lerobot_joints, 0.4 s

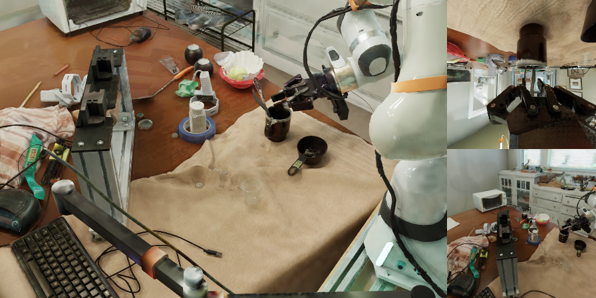R joints -41 35 -12 -123 80 103 -159, 469 -236 129, 67 65 -36, -70 71 0, 36. Camera -118 763 948, 46 -60 -65, -79 -61 0
{"j1.pos": -40.9, "j2.pos": 35.3, "j3.pos": -11.7, "j4.pos": -123.3, "j5.pos": 80.0, "j6.pos": 102.5, "j7.pos": -159.0, "grip.pos": 41}

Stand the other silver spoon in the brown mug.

{"j1.pos": -42.8, "j2.pos": 31.5, "j3.pos": -14.9, "j4.pos": -124.1, "j5.pos": 75.4, "j6.pos": 99.0, "j7.pos": -157.1, "grip.pos": 41}
